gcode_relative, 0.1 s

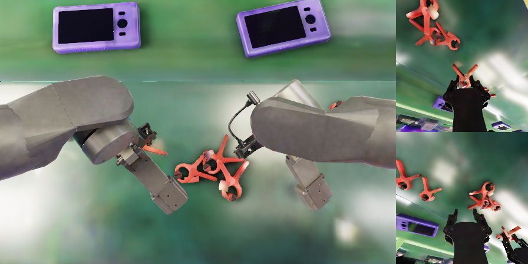R 383 -105 87, 1 4 -100, -63 78 2, 47. L 372 118 85, 1 0 -100, -63 78 0, 31. Camera 301 -3 696, 17 1 -99, 0 -100 -1

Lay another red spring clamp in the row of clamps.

T1 G91 G1 X-5.5 Y12.7 Z0.7 A-0.5 B0.1 C3.9 S48.2
T2 G91 G1 X9.0 Y9.3 Z-1.0 A0.4 B-0.5 C-4.1 S17.7
